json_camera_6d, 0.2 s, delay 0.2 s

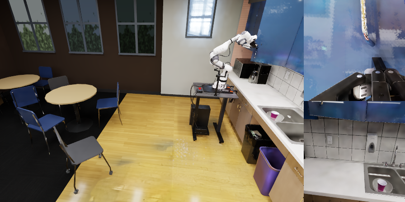R 1478 -747 2377, 77 46 44, -24 -44 87, 0. Camera 1165, 0 -89 -45
{"arm": {"position": [1.478, -0.747, 2.377], "rotation": [-0.594, 0.772, 0.227, -0.238, -0.438, 0.867], "gripper": 0.000}}

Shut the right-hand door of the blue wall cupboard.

{"arm": {"position": [1.575, -0.775, 2.450], "rotation": [-0.594, 0.739, 0.319, -0.084, -0.451, 0.889], "gripper": 0.000}}
